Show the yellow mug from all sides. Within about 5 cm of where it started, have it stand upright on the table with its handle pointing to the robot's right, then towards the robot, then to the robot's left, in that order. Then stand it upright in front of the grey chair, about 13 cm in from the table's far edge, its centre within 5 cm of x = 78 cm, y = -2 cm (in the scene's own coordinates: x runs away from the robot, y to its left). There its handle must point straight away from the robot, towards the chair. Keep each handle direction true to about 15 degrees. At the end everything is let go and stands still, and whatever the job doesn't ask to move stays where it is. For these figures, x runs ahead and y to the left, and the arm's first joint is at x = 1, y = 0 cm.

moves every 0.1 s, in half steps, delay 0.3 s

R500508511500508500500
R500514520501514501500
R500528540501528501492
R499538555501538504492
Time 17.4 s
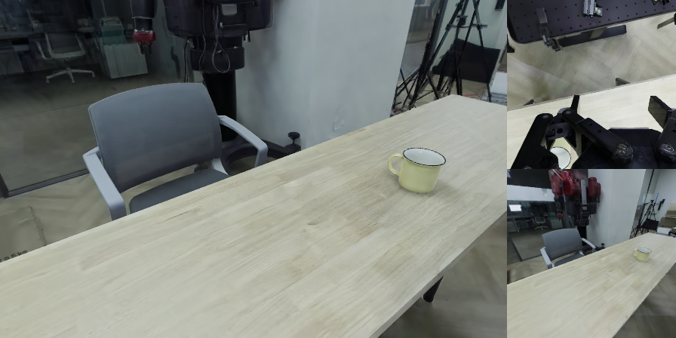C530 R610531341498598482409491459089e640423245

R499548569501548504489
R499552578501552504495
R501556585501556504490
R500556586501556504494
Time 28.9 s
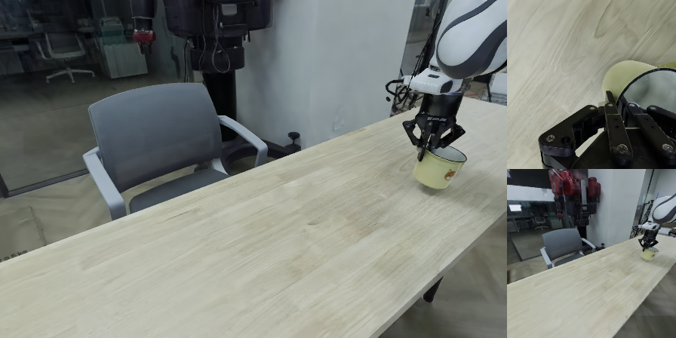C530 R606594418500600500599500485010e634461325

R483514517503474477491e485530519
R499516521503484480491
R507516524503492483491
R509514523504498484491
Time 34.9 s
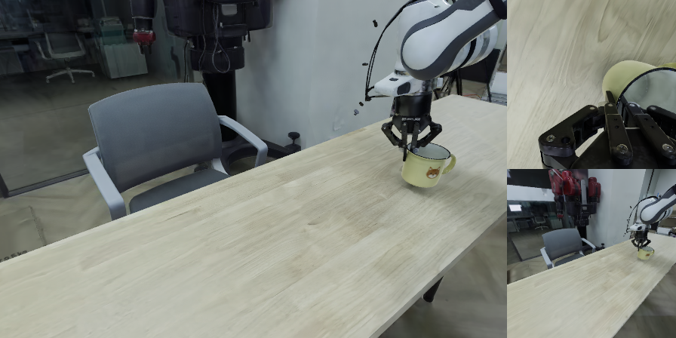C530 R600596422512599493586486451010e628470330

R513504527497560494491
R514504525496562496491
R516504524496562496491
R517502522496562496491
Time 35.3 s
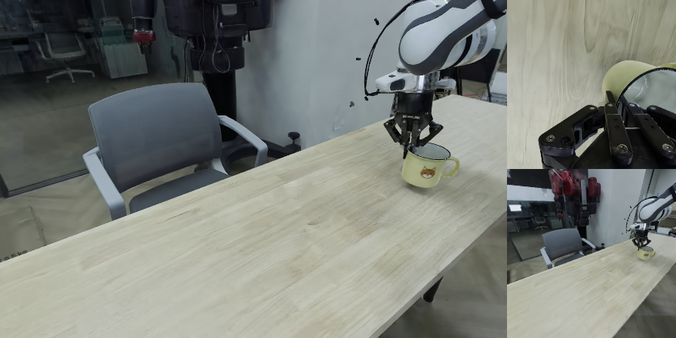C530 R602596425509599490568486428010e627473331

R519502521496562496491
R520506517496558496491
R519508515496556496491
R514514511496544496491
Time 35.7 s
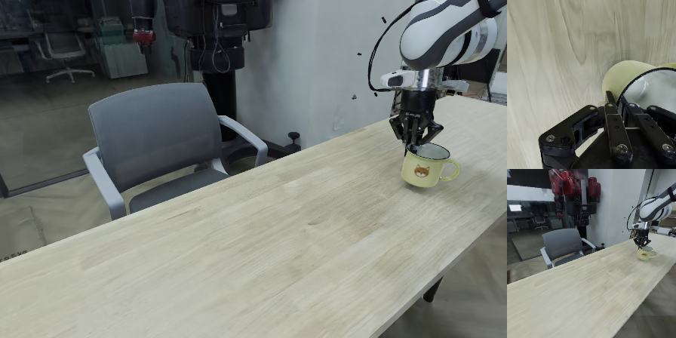C530 R604596427505599487544486411010e627475332

R511520508496534496491
R507520507496524496491
R504522507496518496491
R503522508497512497491
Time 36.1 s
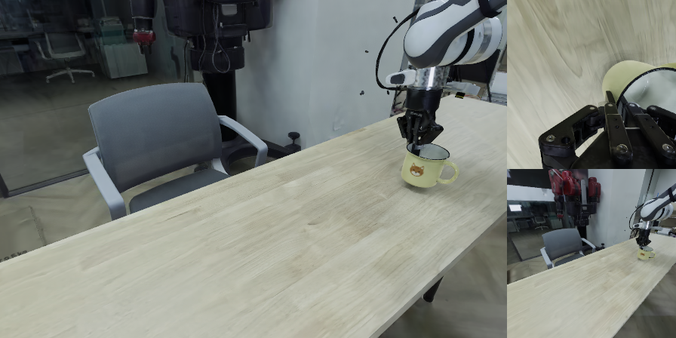C530 R606597428502599486523486404010e628477333

R502520510499508496491
R503516511499506496491
R502512513499506496491
R503508514499506496491
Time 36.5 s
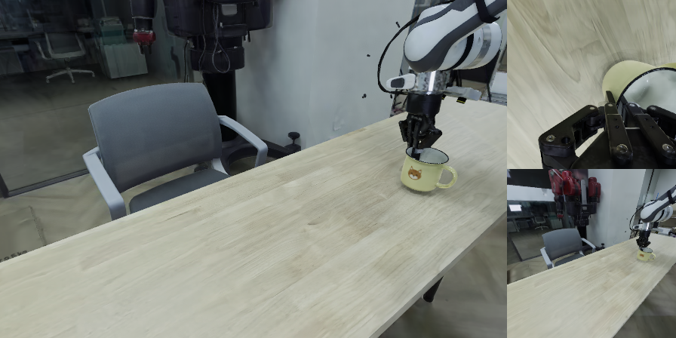C530 R607600427501599485518485403010e628478333

R503506514499506496491
R503506511499506496491
R504504510499506496491
R504504507
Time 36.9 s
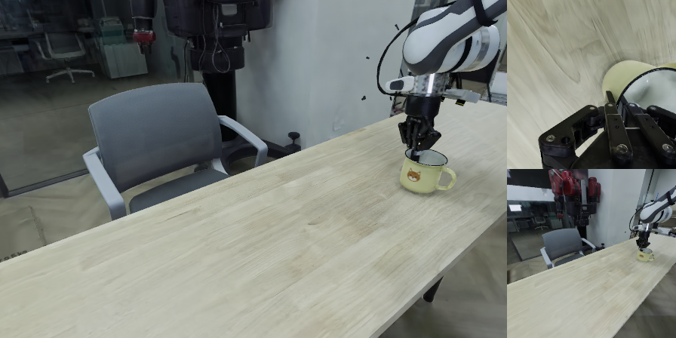C530 R607600428501599485518485403010e628480334

R504502504
R504500504499500499528
R504500501499500499528
R504500501501498499527
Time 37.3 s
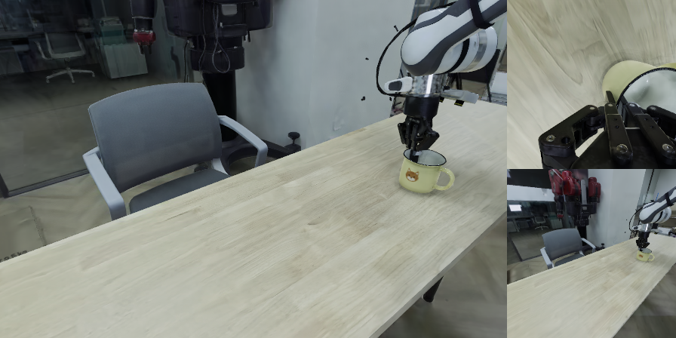C530 R607601428502599484515484402010e627481334

R501504499501498499517
R501508496500498500508
R501508496
R501506496
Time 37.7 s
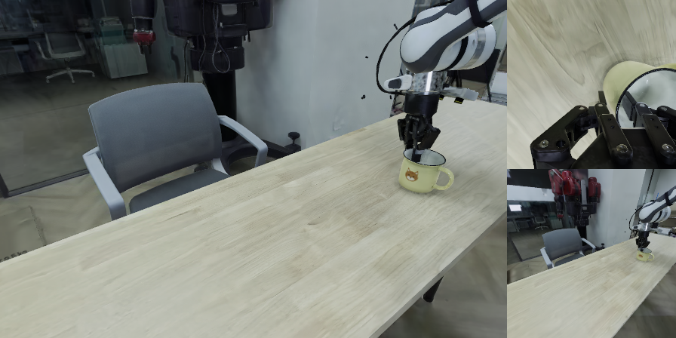C530 R607600429502599484515484402038e627482334

R503504497
hold
hold
hold
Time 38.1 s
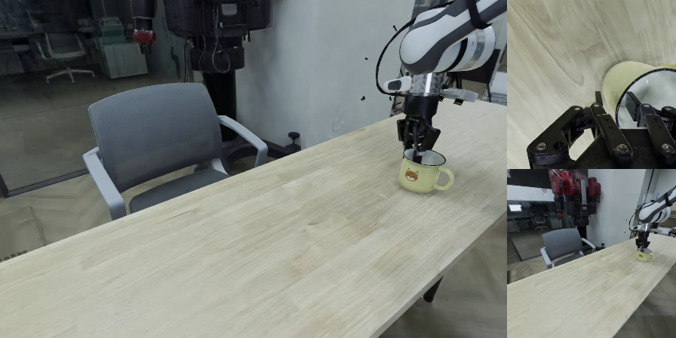C530 R607601429503599484515483403038e627482335

hold
hold
hold
hold
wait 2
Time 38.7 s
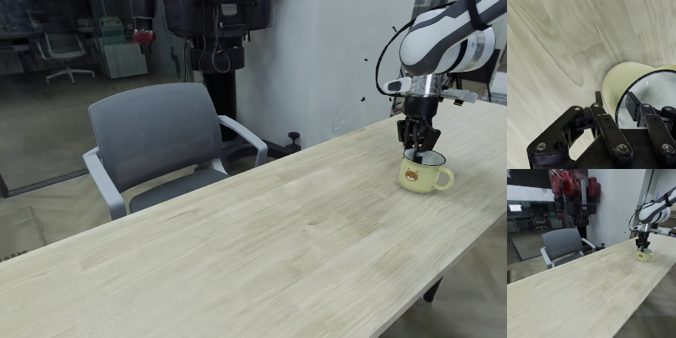C530 R607601429503599484515483403038e627482335

R499496499
R499496499
R499496499
hold
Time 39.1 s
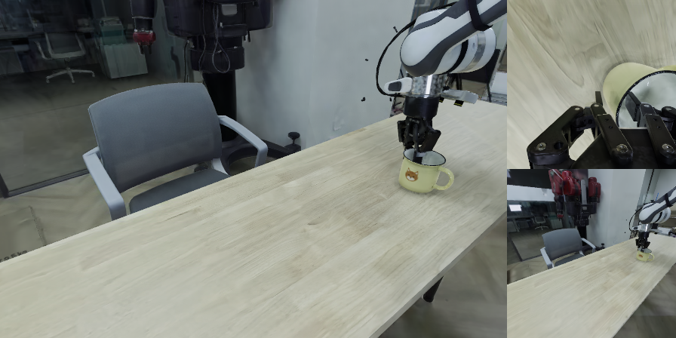C530 R607601429502599484515484403038e627482334

hold
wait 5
R501500499500500500463
R501500499500500500463
R500500500500500500466
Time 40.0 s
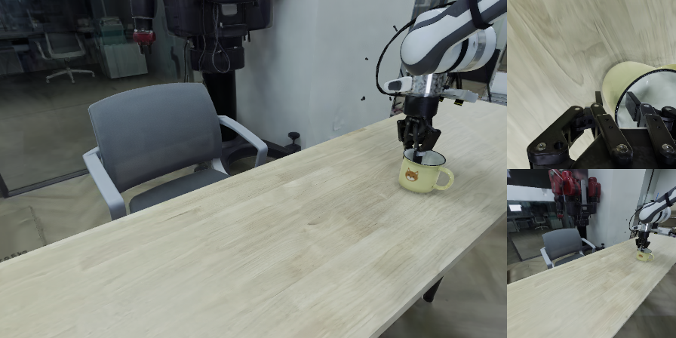C530 R607601429502599484516484403038e627482334

R500500500500500500476
R500500500500500500486
R500500500500500500491
R500500500500500500491
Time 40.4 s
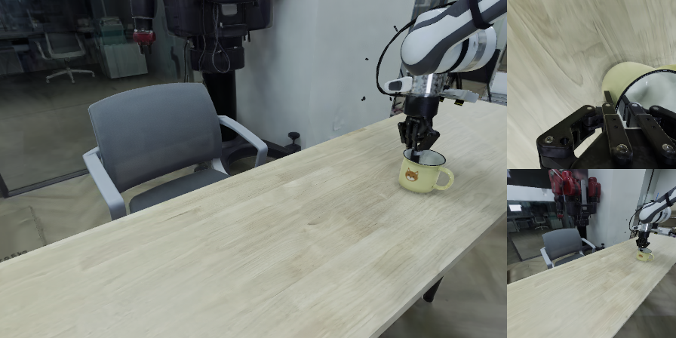C530 R607601429502599484516484403010e628481334

R500500500500500500491
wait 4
R501490501500506500491
R504480501500510500491
R507472501500526500491
R510466501500538500491
R511468500500550500491
R513472498499558501491
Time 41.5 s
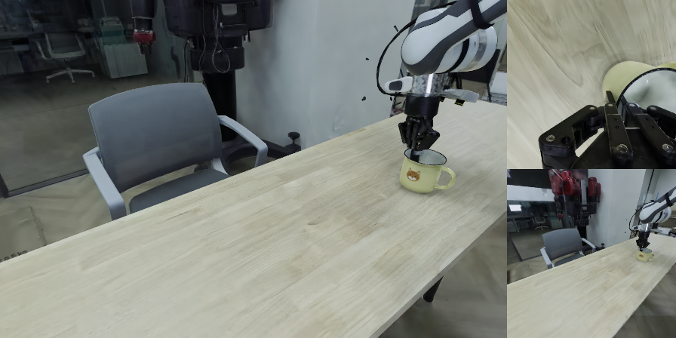C530 R608601429502599484513484402010e628481334

R513480496499562501491
R513484496499562501491
R511486494500562503491
R510486493500562503491
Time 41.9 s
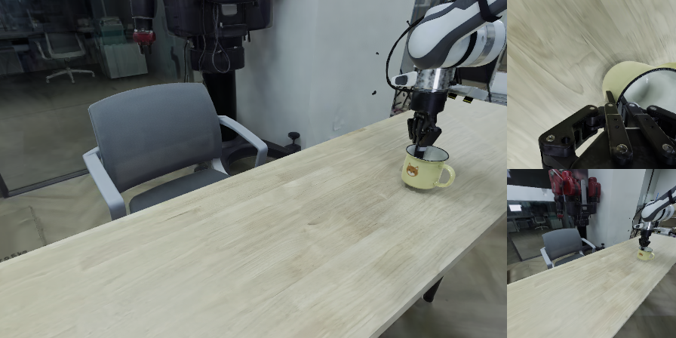C530 R611598429499599484489484402010e629479334

R510484490500564503491
R508482489499564501491
R507482487499564501491
R505482486499564501491
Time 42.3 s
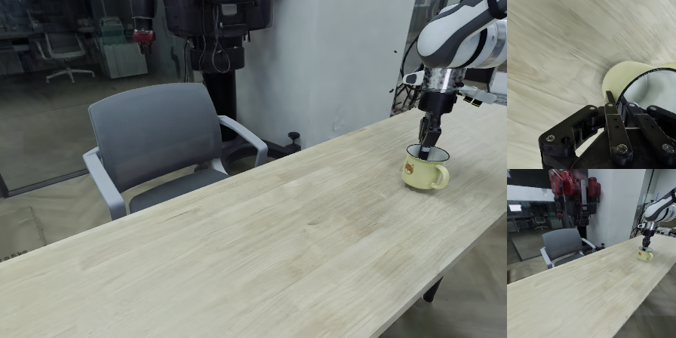C530 R613599428494599485461484409010e631477333

R504482484500562503491
R504482484500562503491
R504482482500562503491
R504480482499564501491
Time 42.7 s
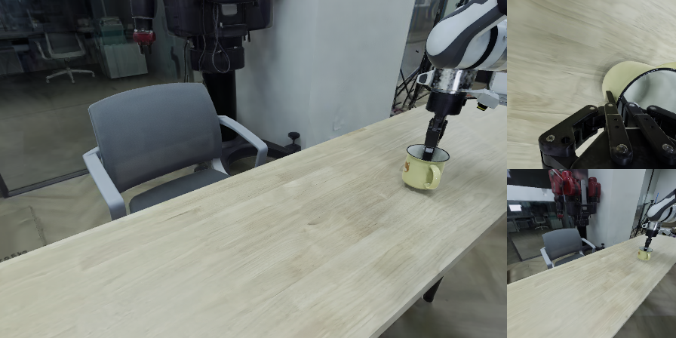C530 R616599427491599488436484425010e632474332

R501480482499564501491
R500480480499564501491
R497482483500560500491
R494486483500558500491
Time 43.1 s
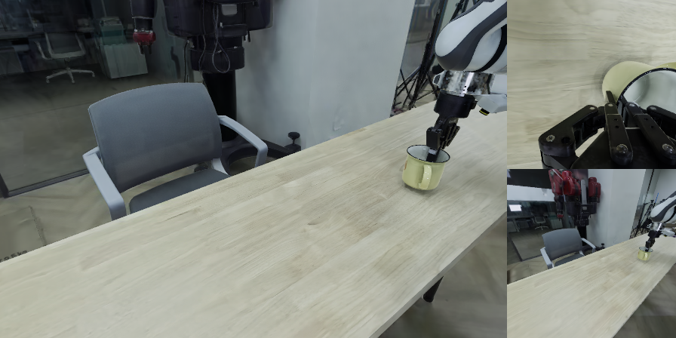C530 R618599424487599491417484447010e633470330

R491490486501546501491
R489496492501534501491
R489496494500526503491
R489500500499518501491
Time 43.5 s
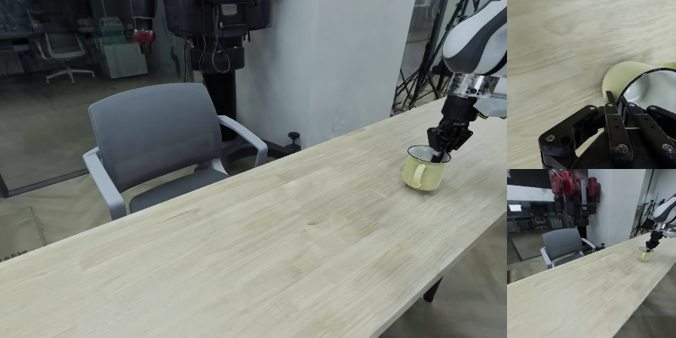C530 R619599422486599495406485471010e633466328

R489500506499512501491
R489500509501508501491
R489500509501508501491
R489500509501508501491
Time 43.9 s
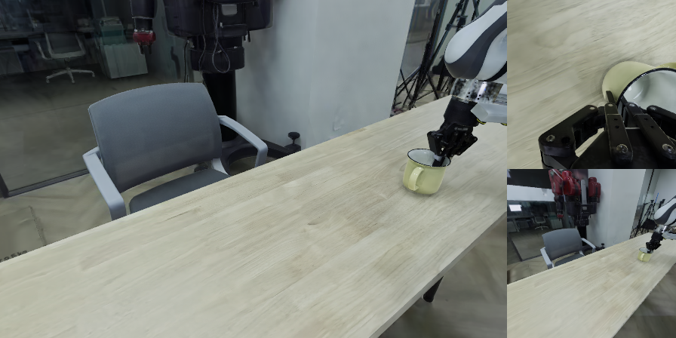C530 R619601420485599496404484478010e632465328

R489500509500506500491
R489500509500506500491
R489500509500506500491
R489500509
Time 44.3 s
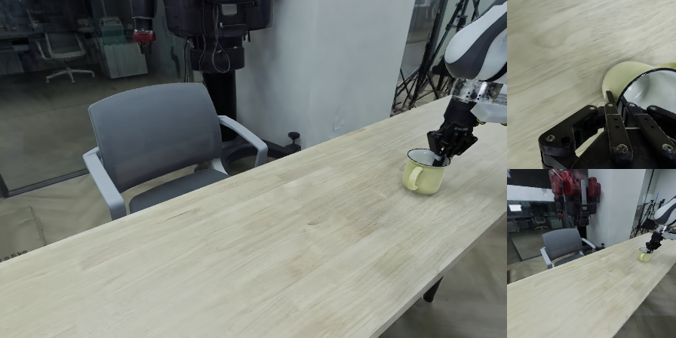C530 R619601420485599496404484478010e632465328

R490500507
R492500506
R494500506500502503528
R497500506500502503528
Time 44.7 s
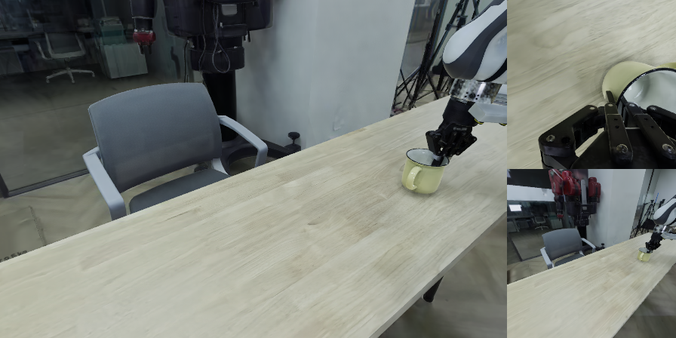C530 R618601420485599496403485480010e631465328

R500500506501500501527
R501502504500500500517
R501504501500498500508
R501504501
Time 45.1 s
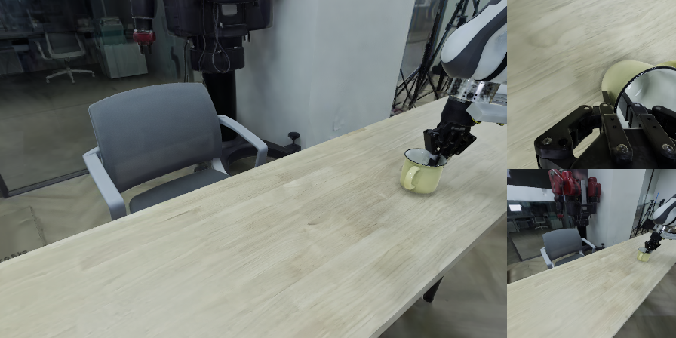C530 R617600421484599497403484481029e631465328

R501504499
R501504499
R501504499
R500504500
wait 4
